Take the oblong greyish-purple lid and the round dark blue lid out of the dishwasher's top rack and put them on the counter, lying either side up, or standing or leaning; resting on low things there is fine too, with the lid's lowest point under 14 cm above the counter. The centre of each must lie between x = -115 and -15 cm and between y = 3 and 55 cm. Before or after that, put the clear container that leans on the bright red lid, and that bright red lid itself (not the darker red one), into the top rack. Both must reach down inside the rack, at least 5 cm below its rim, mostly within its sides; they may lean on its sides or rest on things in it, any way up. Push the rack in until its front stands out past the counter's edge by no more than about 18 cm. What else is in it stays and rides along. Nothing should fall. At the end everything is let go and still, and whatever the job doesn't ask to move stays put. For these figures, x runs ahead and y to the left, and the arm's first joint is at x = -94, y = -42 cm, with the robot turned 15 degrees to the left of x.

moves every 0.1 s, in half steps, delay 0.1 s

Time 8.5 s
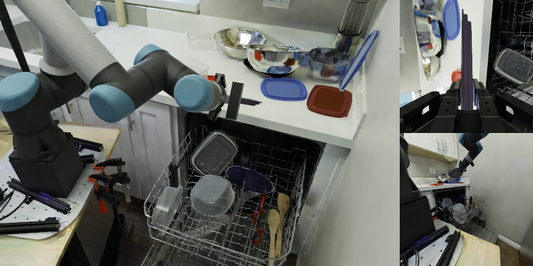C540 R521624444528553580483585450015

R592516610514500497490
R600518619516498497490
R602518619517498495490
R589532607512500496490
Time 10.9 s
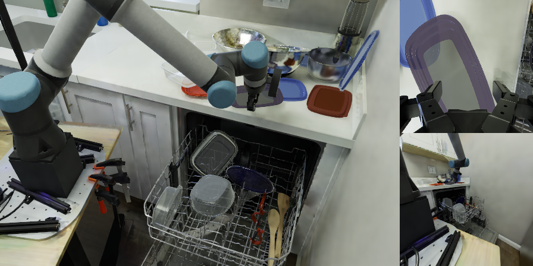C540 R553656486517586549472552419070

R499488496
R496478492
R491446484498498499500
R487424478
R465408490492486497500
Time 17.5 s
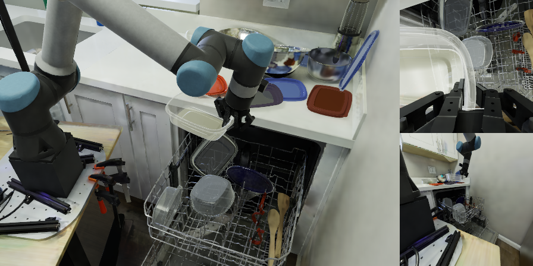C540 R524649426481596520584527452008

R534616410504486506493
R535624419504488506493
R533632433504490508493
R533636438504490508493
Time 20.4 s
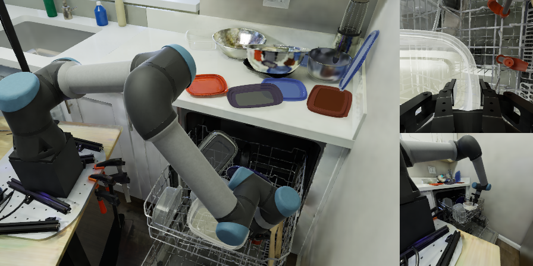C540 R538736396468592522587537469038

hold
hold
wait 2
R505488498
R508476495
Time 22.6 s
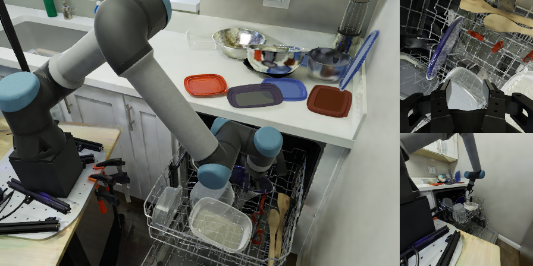C540 R545698430502593536497536407045

R501458575497564501500
R501462568497556501500
R502472547497536501500
R501480532497524501500
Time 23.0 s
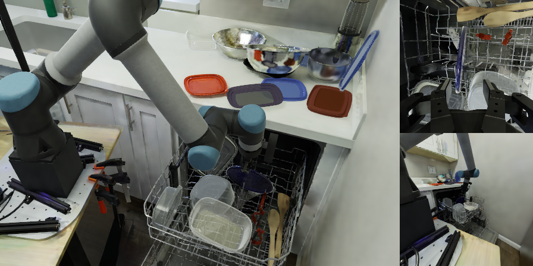C540 R545692442512594531463534413045

R501488515498510499500
R501490509
R501492503
R501492503
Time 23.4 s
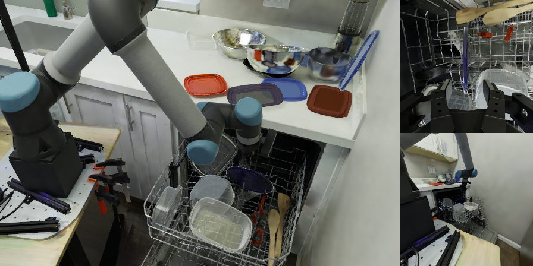C540 R545692443514594530460533415045

R501492503
R502494501
R502496501
hold
hold
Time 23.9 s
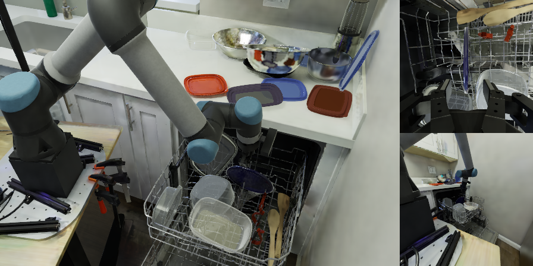C540 R546691444514594530460533415045

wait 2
R501510504
R504522508
R508556520
R513582528499502502500
R516602533
R516604533
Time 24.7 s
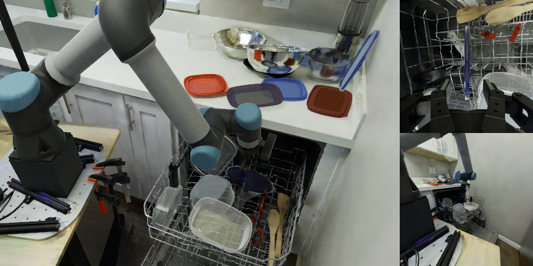C540 R548703448514595529459533415045

R511592527
R508580524
R505554515
R502536511
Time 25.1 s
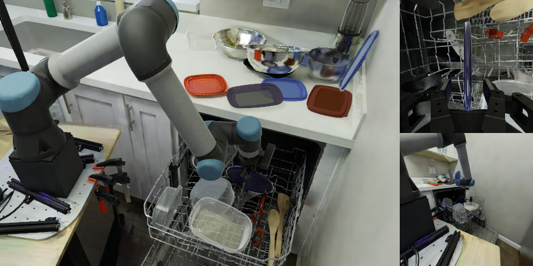C540 R550717452514595529459533415045

R499518504500500500460
R499514504500500500460
R497510501499500502460
R497508501499500502471
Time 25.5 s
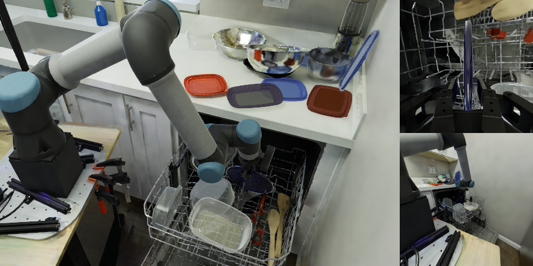C540 R550718453514595529459533415015

R496508501499500502485
R497508501500500500490
R497506501500500500490
R497506501499500502490
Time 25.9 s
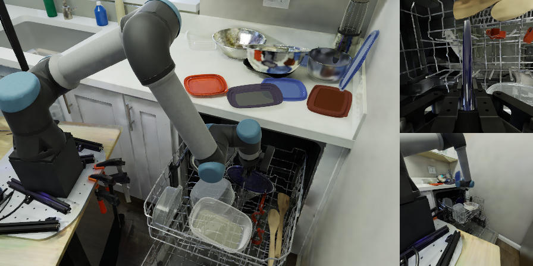C540 R550718453515595529459532415010

R496506501
R496506501
R496506501
R496506501
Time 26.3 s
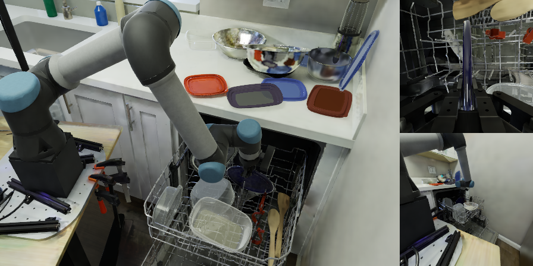C540 R550718453514595529459532415010

R494494498
R492482493
R488452485
R489430477
R486396467
R484378460
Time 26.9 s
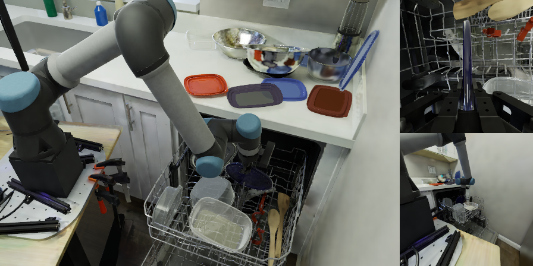C540 R548707450513595529459532415010

R480360456503500499490
R477356458503498497490
R466354464513498494490
R458354470518496492490
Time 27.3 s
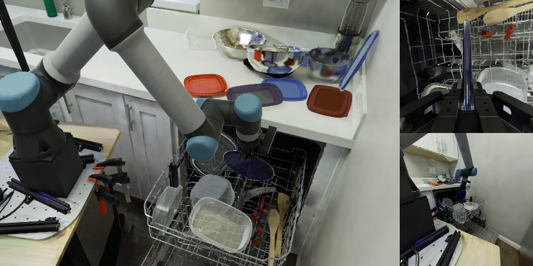C540 R543682442514594531460534415010

R446358478530494487490
R440360485535492485490
R432364488540492483490
R432364488540494483490
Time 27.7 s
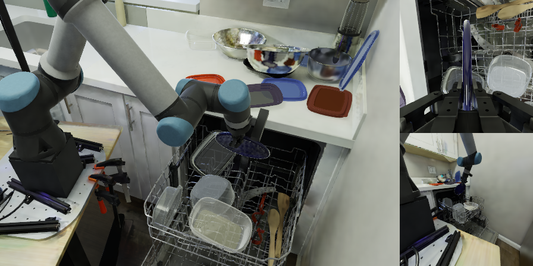C540 R532658440520583551467555423010

R432364488541494481490
R432364488541492481490
R438380488536492483490
R446394489531494486490
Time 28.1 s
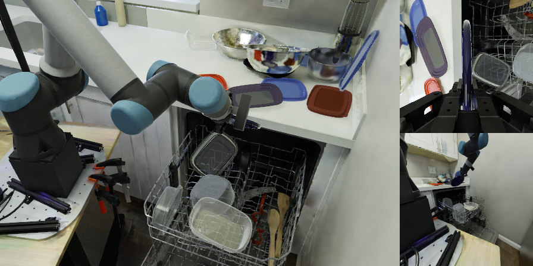C540 R520634438525565572477576439010

R464428493520496490490
R476450496513498494490
R491478497
R497488497
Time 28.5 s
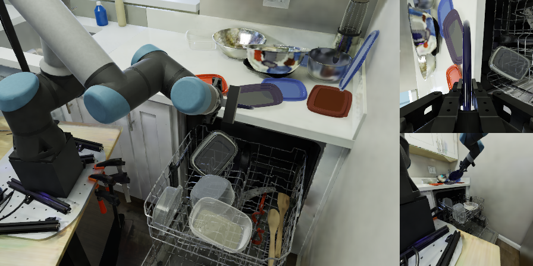C540 R515624437526556579481583447010

R501494498
R501494498
R501494498
R501496498
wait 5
R509498510
R518498521503500499490
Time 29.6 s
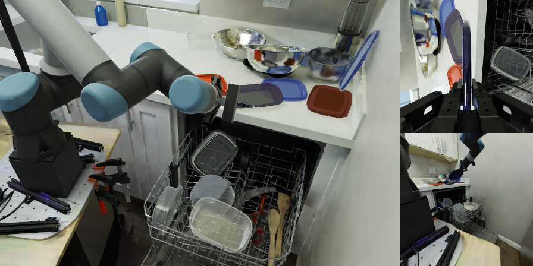C540 R515624437527556578482583447010

R544498550507500498490
R562500571510500497490
R586502599512500496490
R596502611514500497490
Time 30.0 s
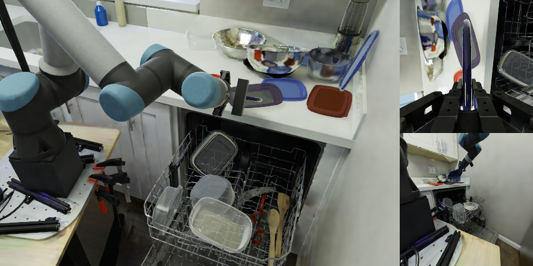C540 R525623448528552581484586451010

R603502620516500497490
R603502620516500497490
R592518612514500497490
R580532601511500498490
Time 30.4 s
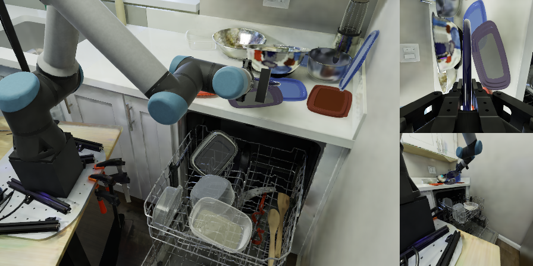C540 R544623470530543585486590460010

R555554577507500498490
R540564561
R520570539502500501490
R513568530
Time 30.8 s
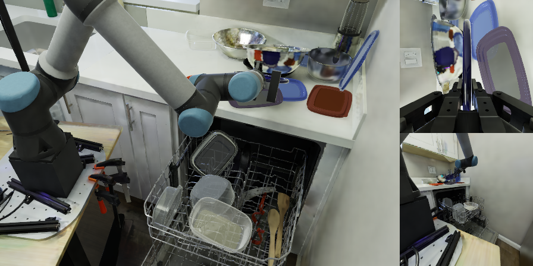C540 R553634482530540587488592462010

R505554517497498503540
R502544511490498505540
R501540509480500510540
R500546511473500511540
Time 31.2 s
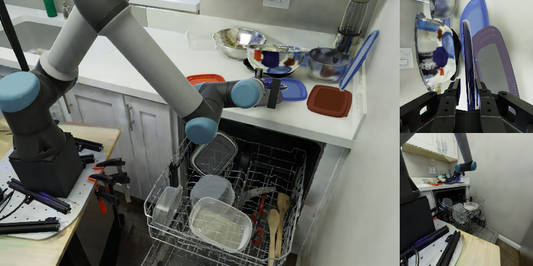C540 R553640483529545584486589457032

R502546513461500514538
R503544516454500515526
R503536516446500519514
R503528514446500519500
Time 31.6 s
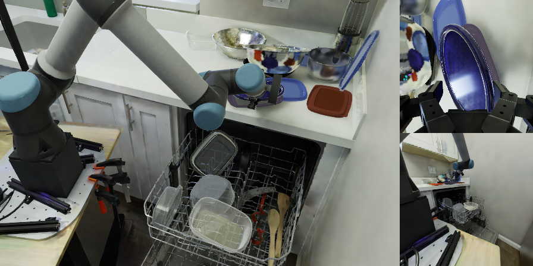C540 R554649485523569568477572435070

R502516511454500515500
R503510510464500512500
R500504506480500508500
R501502504490500503500
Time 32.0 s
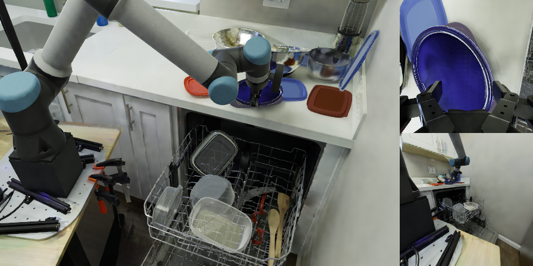C540 R555651487517586549472552419070

R499502504
hold
R497502503
hold
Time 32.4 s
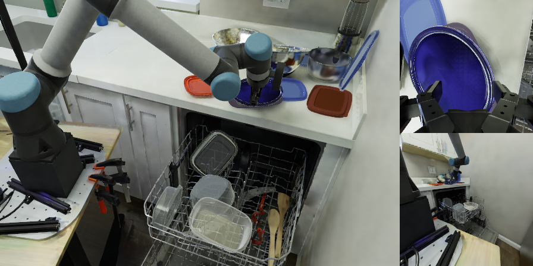C540 R555651487517586549472551419070

hold
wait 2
R498488495
R498474489
R487442478
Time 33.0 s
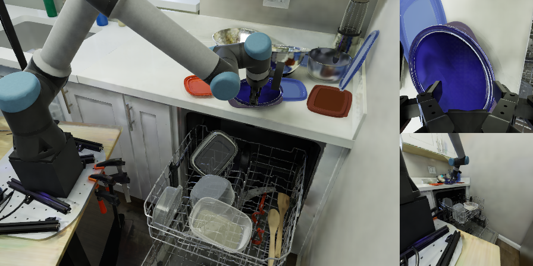C540 R554649486517586548472551419070

R479418471497496501500
R452414487487486502500
R429430508478478503500
R398460542465468502490
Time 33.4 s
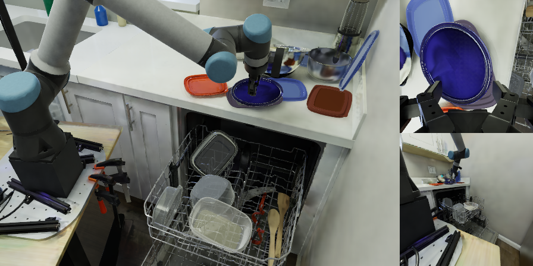C540 R546635484512589543478545414070

R383480560459462502490
R374494574454456503491
R374496574454458503500
R386496568459462502500
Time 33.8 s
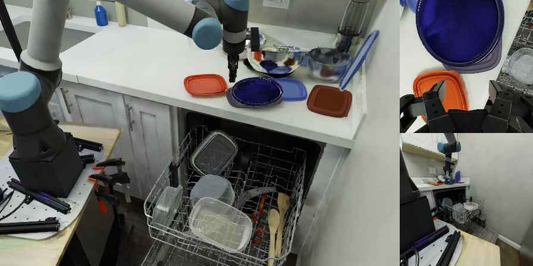C540 R525633496503598519501519402060

R398496559463466502500
R430498541475476504500
R452500527484484503500
R481500510493494502500
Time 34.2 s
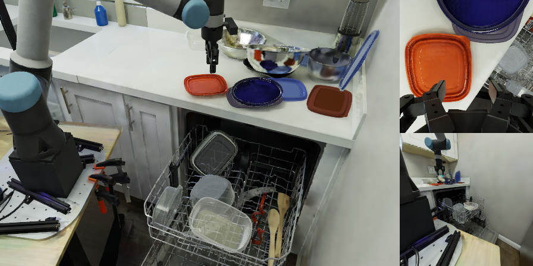C540 R510632505500600501517501401060

R492500504
hold
hold
hold
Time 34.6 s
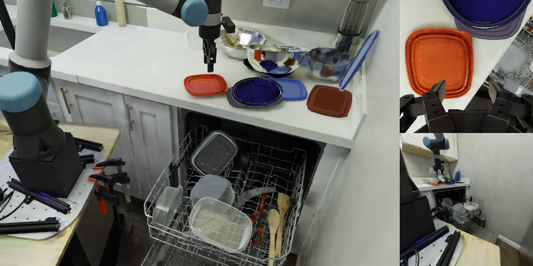C540 R509632506500600500518500402060

R499514497
R501524498
R502556494500502500500
R503580491
R502604490500504500500
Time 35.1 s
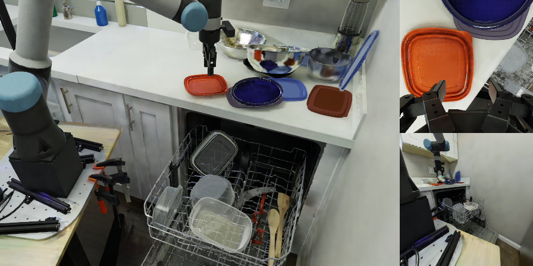C540 R509640505500600500517500402060

R501608492
R499590496
R499568496
R499544497
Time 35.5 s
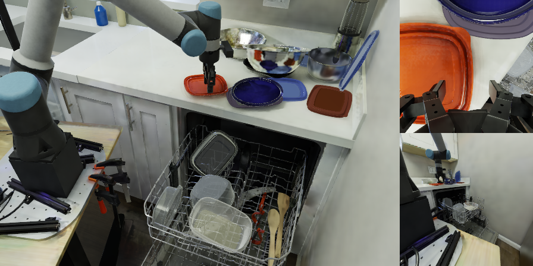C540 R510655504501600500516500401060

R499536497
R499522497499502502460
R499514497499502502460
R499508497499502502460
